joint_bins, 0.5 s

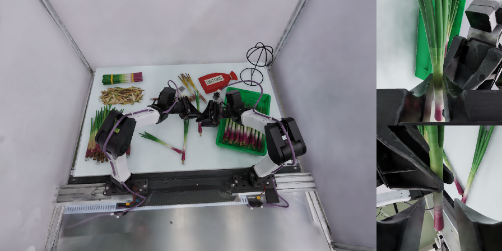R joints 18 91 46 0 -52 49, 276 -59 128, 18 88 -43, -3 -43 -90, 42. L joints -33 108 62 13 38 -63, 320 -54 127, 23 -88 -43, 2 -43 90, 13. Camera -169 13 963, 45 -1 -89, -5 -100 -1

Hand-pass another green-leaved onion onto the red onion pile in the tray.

128 129 128 131 127 129 32 128 128 128 128 128 128 32
